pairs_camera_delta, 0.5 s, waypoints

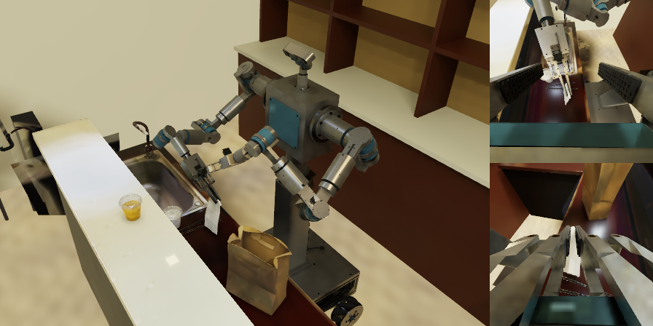R -120 154 1894, 58 81 -9, -68 41 -61, 8. L -105 20 1807, -37 19 91, 87 -28 41, 92. Base. Camera 1393, 0 -83 -56

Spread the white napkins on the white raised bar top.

R: position x=-26 y=-18 z=-10 rotation rx=-1.6 ry=+4.4 rz=+2.7 grip=-6 | L: rotation rx=+0.0 ry=+0.0 rz=+0.0 | base forward=+0 left=+0 turn_left=+0.1
